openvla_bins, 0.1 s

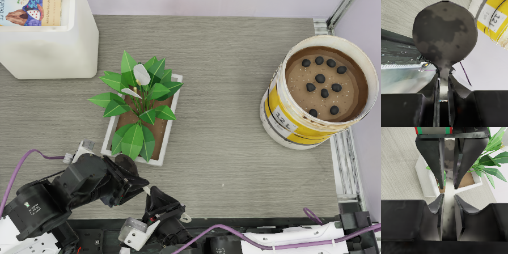R -89 153 788, -65 -62 44, 47 -79 -40, 15. L -116 131 798, 53 -13 84, 48 -77 -42, 11. Camera 1054, 4 -31 -95

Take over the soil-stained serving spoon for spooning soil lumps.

128 128 128 127 127 128 0 128 128 128 128 128 128 0
